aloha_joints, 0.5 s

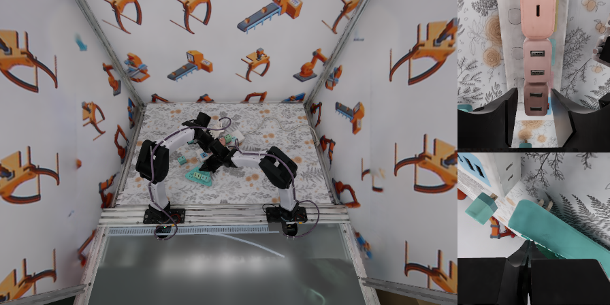R joints 53 113 69 -7 -16 102, 237 129 52, 15 63 -76, -65 -52 -56, 0. L joints -28 110 82 -40 12 30, 361 96 61, 22 -37 -90, -85 -53 1, 44. Camera -160 -4 943, 48 -2 -87, -2 -100 1
[-0.481, 1.913, 1.432, -0.705, 0.217, 0.518, 0.45, 0.920, 1.974, 1.200, -0.124, -0.282, 1.776, 0.00]

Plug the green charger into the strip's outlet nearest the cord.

[-0.399, 1.741, 1.604, -1.073, 0.284, 0.763, 0.52, 0.919, 1.969, 1.186, -0.141, -0.271, 1.776, 0.00]
